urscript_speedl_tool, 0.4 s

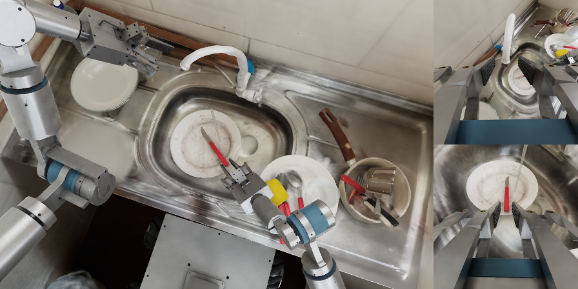R 34 909 181, -30 78 55, 82 -9 57, 24. L -107 641 382, 61 77 20, 32 -1 -95, 48. Camera 912, 0 96 26, 100 0 0

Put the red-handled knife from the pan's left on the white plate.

speedl(in_tool([0.073, 0.019, -0.135, 0.00, -0.02, 0.00]), a=5) # right
rq_move(167) # right
speedl(in_tool([0.000, 0.000, 0.000, 0.00, 0.00, 0.00]), a=5) # left
rq_move(119) # left
